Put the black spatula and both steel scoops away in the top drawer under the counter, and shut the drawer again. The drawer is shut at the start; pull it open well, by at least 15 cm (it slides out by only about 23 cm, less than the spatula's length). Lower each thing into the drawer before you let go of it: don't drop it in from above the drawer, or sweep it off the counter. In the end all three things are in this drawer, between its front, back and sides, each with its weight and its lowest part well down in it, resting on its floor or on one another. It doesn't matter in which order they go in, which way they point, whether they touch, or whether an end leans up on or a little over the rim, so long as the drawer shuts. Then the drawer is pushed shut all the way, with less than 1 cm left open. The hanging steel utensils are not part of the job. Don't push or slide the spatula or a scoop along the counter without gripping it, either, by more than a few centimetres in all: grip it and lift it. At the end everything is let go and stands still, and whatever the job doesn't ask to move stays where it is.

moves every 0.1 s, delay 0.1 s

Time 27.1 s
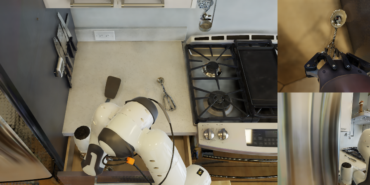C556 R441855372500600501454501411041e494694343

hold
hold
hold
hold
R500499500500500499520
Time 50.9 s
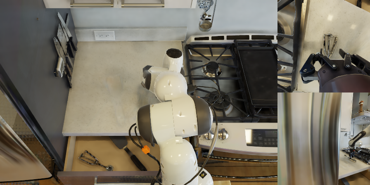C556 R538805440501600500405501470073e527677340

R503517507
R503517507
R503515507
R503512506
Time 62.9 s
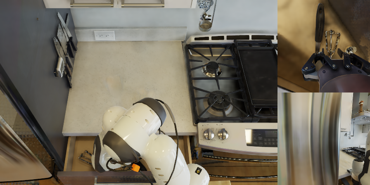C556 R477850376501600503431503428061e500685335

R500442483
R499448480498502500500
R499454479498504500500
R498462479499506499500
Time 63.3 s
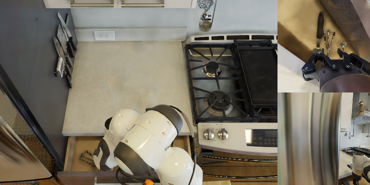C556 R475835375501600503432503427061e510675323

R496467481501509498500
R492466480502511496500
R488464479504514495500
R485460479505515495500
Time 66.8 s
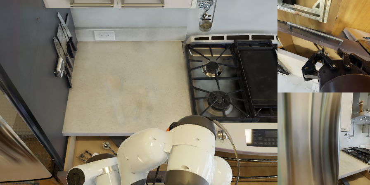C556 R463812339517592536405524482061e533667308

R503538462519521504500
R502551476515516503500
R500558488511513502500
R499554497507508501500
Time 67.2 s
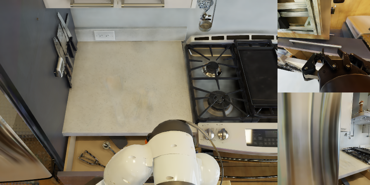C556 R464820328519585550402519505061e522669305

R498548501503505500500
R498541502
R498536504
R499526511
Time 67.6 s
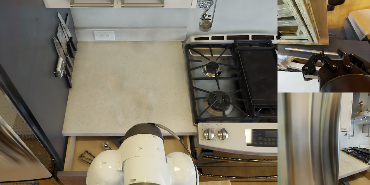C556 R464833327521582554402518511061e504675306

R500518516
R500510520
R501506522497501500500
R501503530497501500500
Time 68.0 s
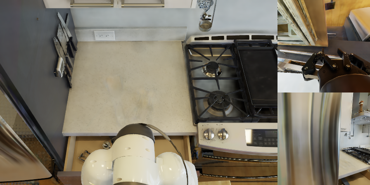C556 R463838332522581554402519512061e498678307

R502503537497500500500
R503502552497500499500
R503500568
R504498580
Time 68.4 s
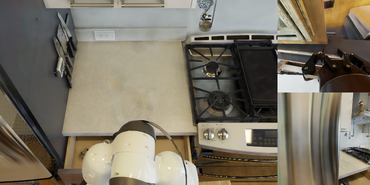C556 R462839340521582553402517511061e498679311

R504497586
R504497587
R504496585
R504496579
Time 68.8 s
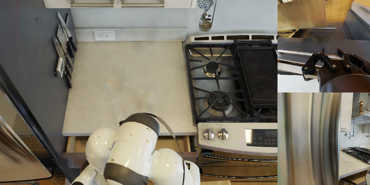C556 R462839361522582552402518512061e497680318

R503497574
R503497560e503506525
R502498547e504505522
R502498534
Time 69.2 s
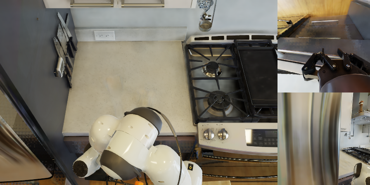C556 R463838381523582553403519513061e497683325

R501499525
R500500520498498500500
R500501518497498500500
R500501514497498500500
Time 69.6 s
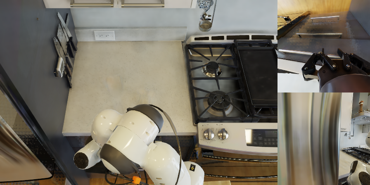C556 R463838388523581553403519514061e497684328

R500500511497498500500
R500499509498498500500
R501499508
R501499507
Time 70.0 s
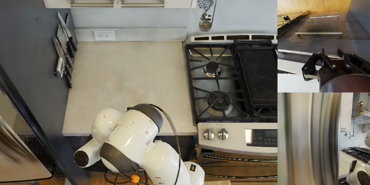C556 R463839390523582553403519514061e497684329

R501498507
R501498507
R501498506
R501498505
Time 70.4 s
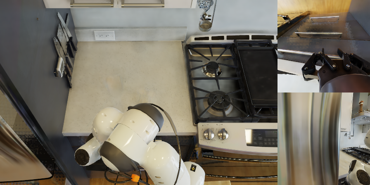C556 R463839390522583552402519512061e497684330

R501498504
R501497504
R501497504
R501497504
R501497504
R501497504
R501497504
R501497504
R501497504
R501491494501500500527
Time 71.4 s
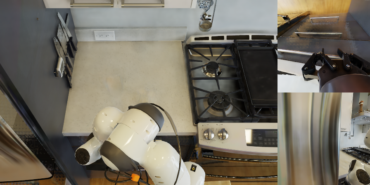C556 R463839390522583551402519511061e497684330

R501485483501500500527
R501476467501500500524
R502467451501500500514
R504466445
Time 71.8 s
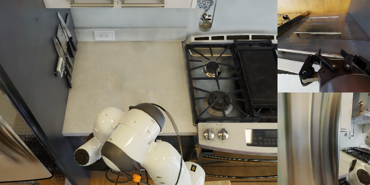C556 R462837389521583552402518511086e499683328

R507470444
R511480456
R513489468
R513496477498501498500
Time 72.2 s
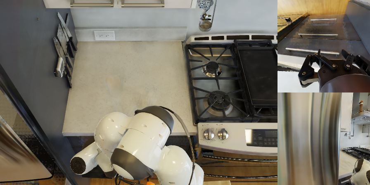C556 R460829379520582554402517511088e505677322

R512499480498501498500
R508500483
R504499488
R501498494
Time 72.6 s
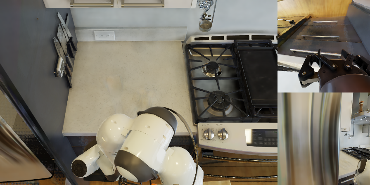C556 R463828375522583552402518511088e507676321

hold
hold
R499501502
R500501502
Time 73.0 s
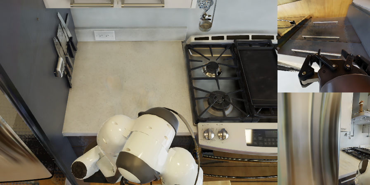C556 R463828374522583552402518511088e508675320

R500501502
R500501502
R500501502
R500501502
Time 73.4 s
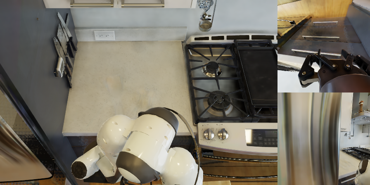C556 R463828374522583552402518511088e508675320

R500501502
R500501502
R499501502
R499501501
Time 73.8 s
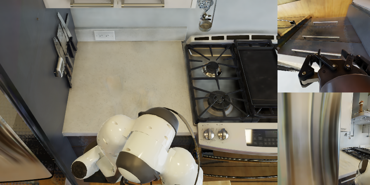C556 R464828374522583552402519511088e508675320

R499501501
R499502501
R499501501
R499501501
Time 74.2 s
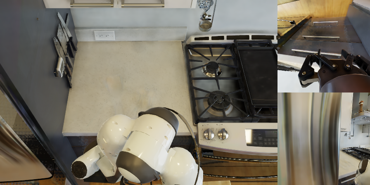C556 R464828374522583552402519511088e508675320

R498502500
R499502500
R499502500
R499502500
done
